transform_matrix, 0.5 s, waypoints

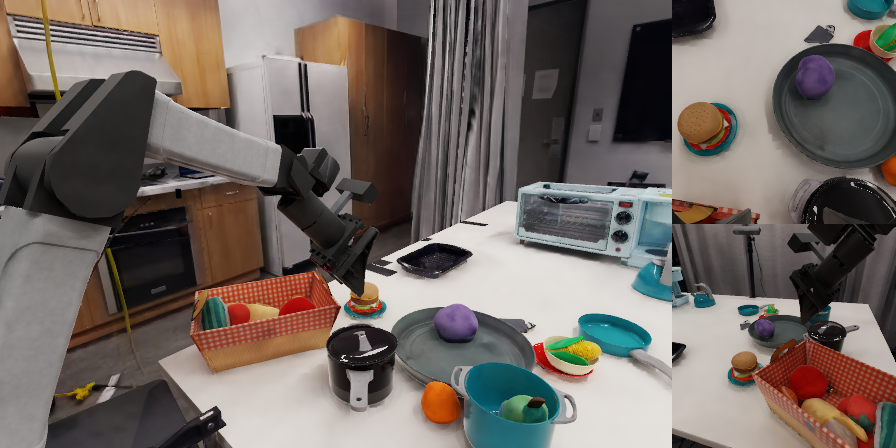R 490 126 152, 66 -13 -74, -17 -98 1, 61. Camera 120 -319 423, 59 76 -26, 78 -62 -4
matrix: 0.733 -0.174 0.657 0.490 -0.121 -0.985 -0.127 0.126 0.669 0.014 -0.743 0.152; gripper: 0.061

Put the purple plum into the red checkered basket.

matrix: 0.582 -0.112 0.805 0.620 -0.058 -0.994 -0.097 0.038 0.811 0.010 -0.585 0.107; gripper: 0.060
